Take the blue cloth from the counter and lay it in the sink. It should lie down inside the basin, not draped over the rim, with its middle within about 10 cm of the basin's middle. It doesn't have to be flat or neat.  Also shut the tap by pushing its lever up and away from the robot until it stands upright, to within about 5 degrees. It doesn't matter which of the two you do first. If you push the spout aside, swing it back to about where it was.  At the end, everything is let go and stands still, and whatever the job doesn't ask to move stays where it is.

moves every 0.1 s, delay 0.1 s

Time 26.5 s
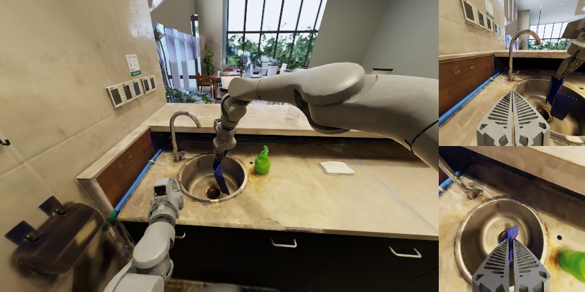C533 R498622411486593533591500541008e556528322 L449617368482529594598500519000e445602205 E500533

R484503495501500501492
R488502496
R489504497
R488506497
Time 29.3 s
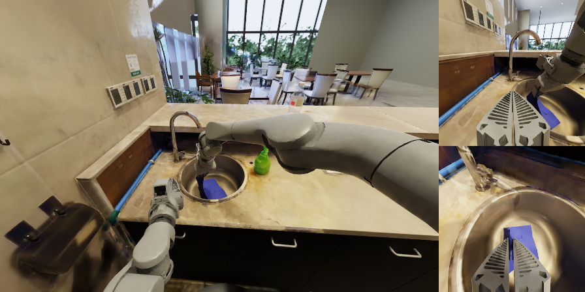C533 R474651407482589541591500541008e542550316 L449617368482529594598500519000e445602205 E500533

R497516497501500500492
R494514497e496513494
R497510497500500501528e497511495
R499505496499500500528
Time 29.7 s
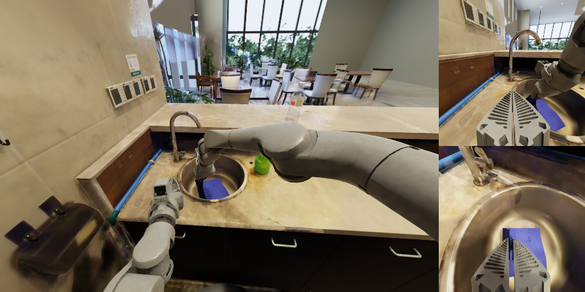C533 R473656407481589542591500541011e541553315 L449617368482529594598500519000e445602205 E500533

R502503497499500500522
R500501498
hold
R499498500
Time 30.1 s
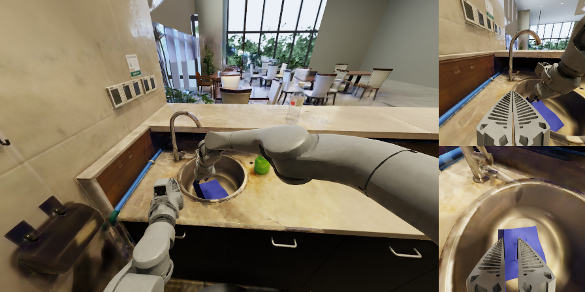C533 R473658406481589542591500541035e541555314 L449617368482529594598500519000e445602205 E500533

hold
R502488496
R504478492
R513462487
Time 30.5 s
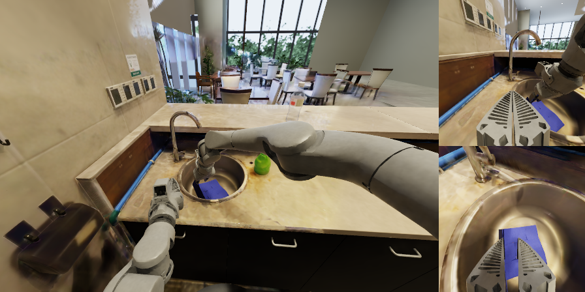C533 R473656404481589541591500541035e546552316 L449617368482529594598500519000e445602205 E500533

R520451482
R531451483
R538457485
R542460485
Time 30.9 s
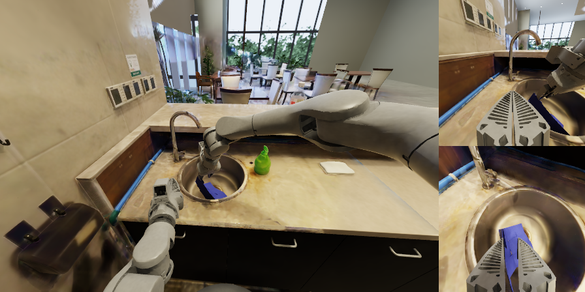C533 R482640396481589541591500542035e565538321 L449617368482529594598500519000e445602205 E500533

R541461484
R542460484e546463489
R543460483e545462484
R537463486
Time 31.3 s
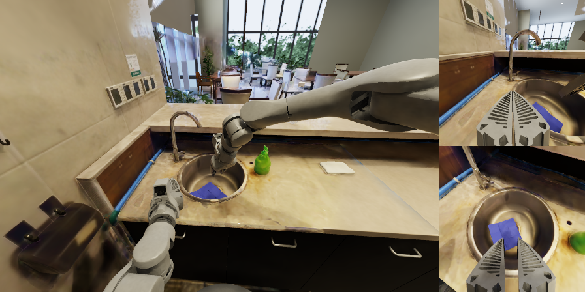C533 R498626388481589541591500542035e585526318 L449617368482529594598500519000e445602205 E500533

R531469488
R520485492
R509496497
R503501497
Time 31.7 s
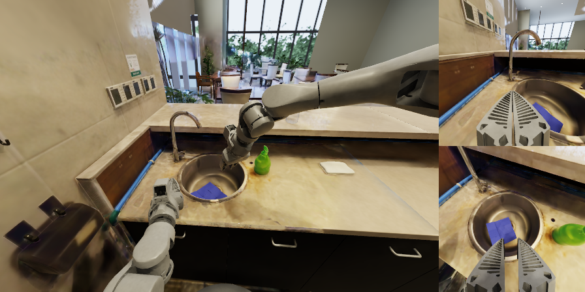C533 R507616385481589542591500541035e595518313 L449617368482529594598500519000e445602205 E500533

R502501497
R502502497
R502502497
R502501498
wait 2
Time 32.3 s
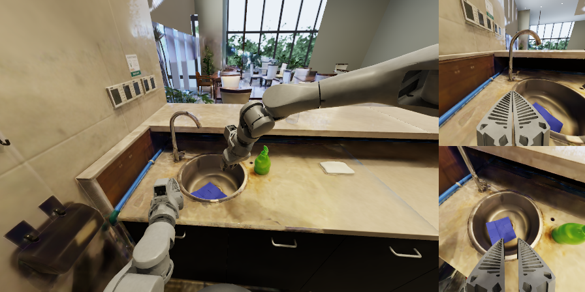C533 R508616384481589542591500541035e596518313 L449617368482529594598500519000e445602205 E500533

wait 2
L500503504e500502504
L501509514e500506514
L502514529500501501500e500512528
L503518544e501516542
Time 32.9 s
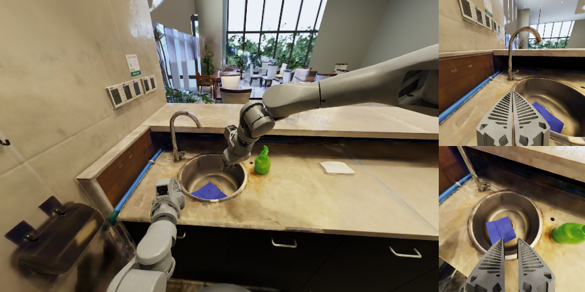C533 R508616384481589542591500541035e596518313 L449620371482529594598501519000e445603209 E500533

L504519556e502516553
L502517564e502514561
L501513570e501510567
L500508572e501505569
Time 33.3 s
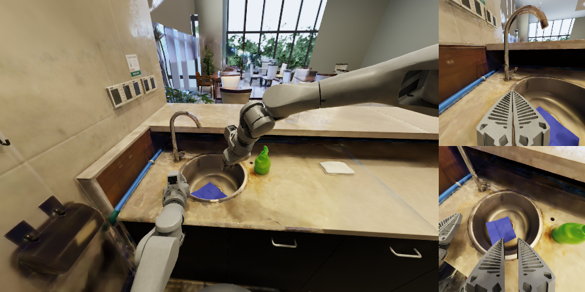C533 R508616384481589542591500541035e596518313 L450630392482530594598502519000e446609229 E500533

L500502570e502500567
L500496564e502495561
L501493554501499498500e502492552
L500492542e501492541
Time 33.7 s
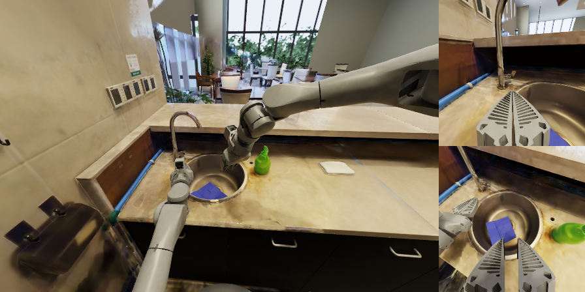C533 R508616384481589542591500541035e596518313 L449634417482530594598502519000e446609253 E500533

L499492526e501494525
L499494512e500497510
L500497504
L500498501
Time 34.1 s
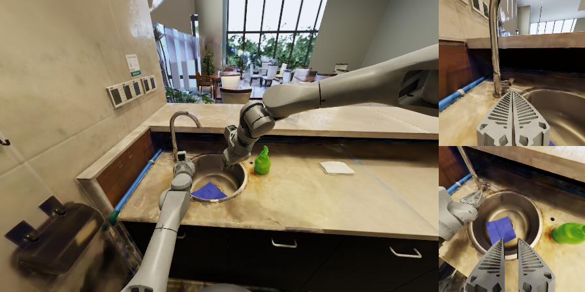C533 R508616384481589542591500541035e596518313 L449632426481530594598501519000e446607263 E500533

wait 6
L498496505
L496493510
L496493514
L497493515
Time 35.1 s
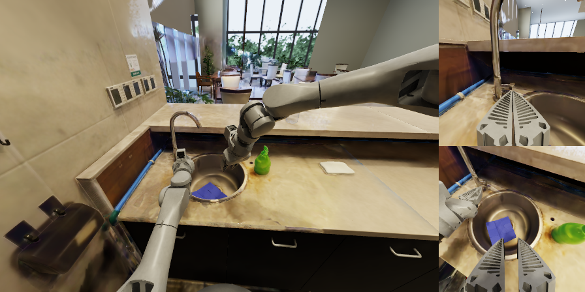C533 R508616384481589542591500541035e596518313 L448629429481529594598500520000e446606265 E500533

L498492515
L498492515e490494516
L498494513e490494513
L497494510
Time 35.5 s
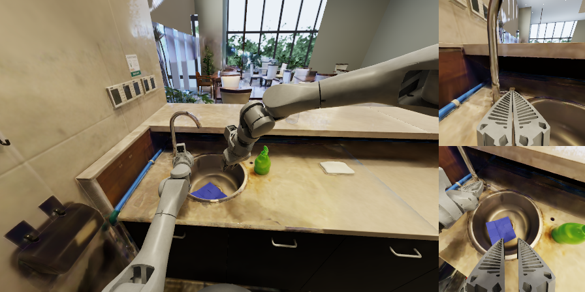C533 R508616384481589542591500541035e596518313 L447625435481529594598499520000e445604271 E500533

L498497507
L498499505
L498501502
L499502501
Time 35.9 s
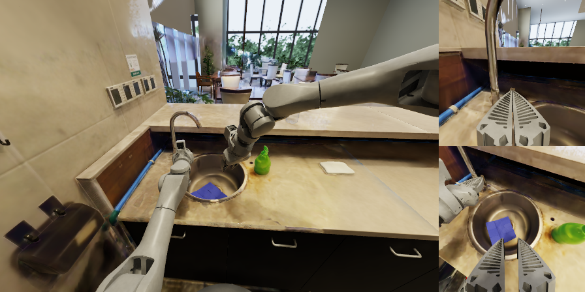C533 R508616384481589542591500541035e596518313 L447623438481529594598500520000e444603274 E500533

L499503500
L499504499
L499504499
L499504499
L500503499
L500503500
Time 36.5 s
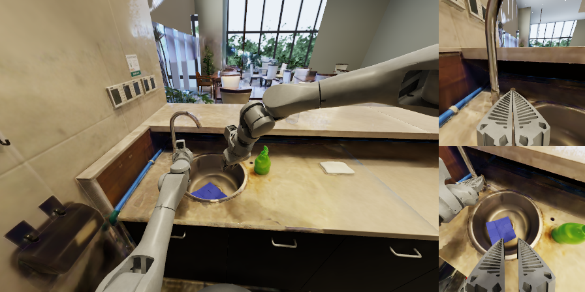C533 R508616384481589542591500541035e596518313 L446623438481529594598500520000e444603274 E500533

hold
hold
hold
hold
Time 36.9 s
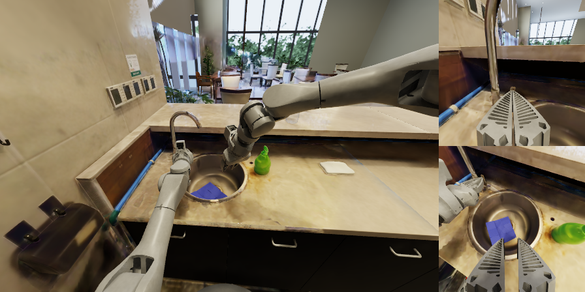C533 R508616384481589542591500541035e596518313 L446624438481530594598500519000e443603274 E500533

L501499501501500500500
L501499502
L501499502
L501498503
L500498503
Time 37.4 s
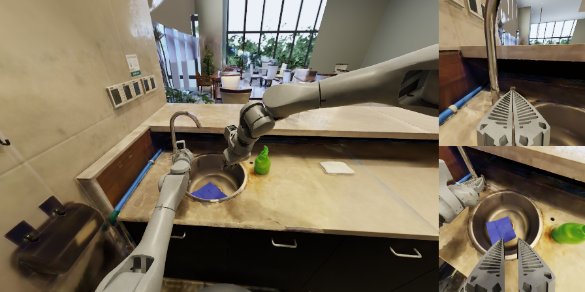C533 R508616384481589542591500541035e596518313 L446624438481529594598500520000e443602275 E500533

L500498503
L500498503
L500498503
L500498503
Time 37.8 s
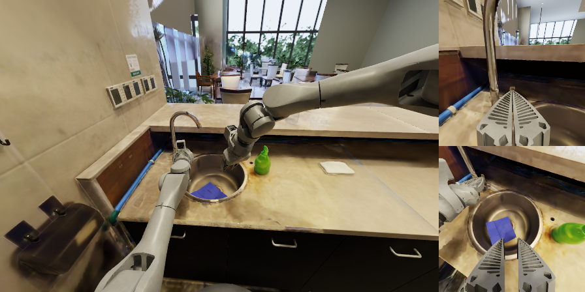C533 R508616384481589542591500541035e596518313 L446624439481529594598500519000e443602275 E500533

L500499503
L499499503e494498502
L499498502e494499502
L499497503
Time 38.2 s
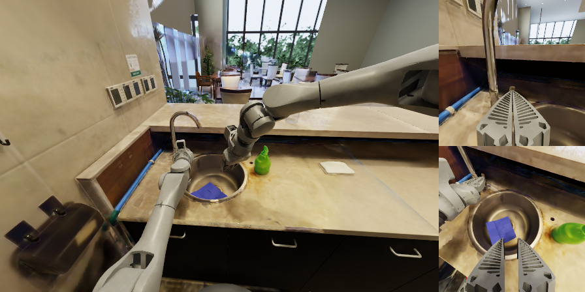C533 R508616384481589542591500541035e596518313 L446624440482529594598500519000e443602276 E500533

L500498503
L500498502
L500498502
L500499503
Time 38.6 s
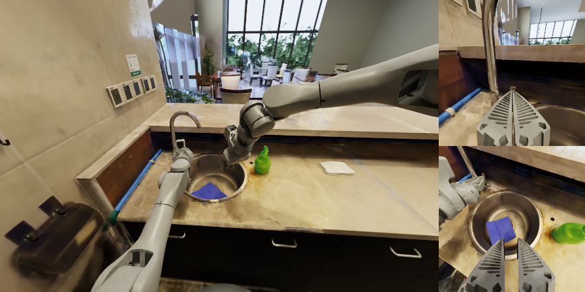C533 R508616384481589542591500541035e596518313 L446624440481529594598500519000e442601277 E500533

L500499503
L500500500
L500500500
hold
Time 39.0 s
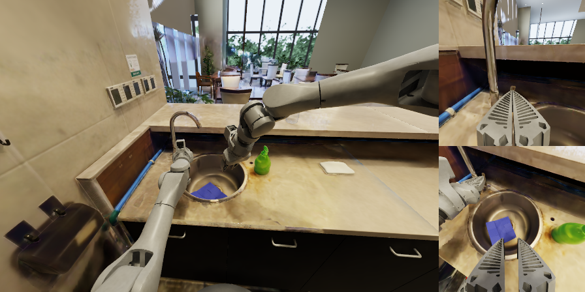C532 R508616384481589542591500541035e596518313 L446624441481529594598500519000e442601277 E500533

L500498500
L501497495
L502493490
L505486476
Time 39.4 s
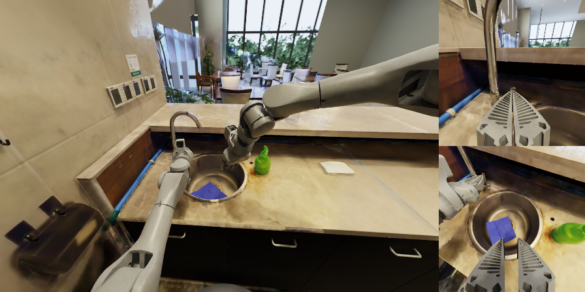C532 R508616384481589542591500541035e596518313 L446622440481529594598500519000e442602275 E500533

L508479465
L509475458499500500536
L508474455499500500536
L505486472500500500525
